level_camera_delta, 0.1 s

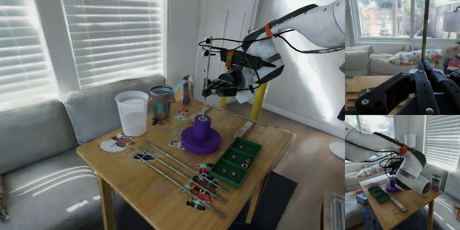R 108 236 577, -70 -1 -72, -72 0 70, 5. Camera 424, 1 48 88, 100 -2 0

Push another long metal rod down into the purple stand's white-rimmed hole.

R500509501501500498495
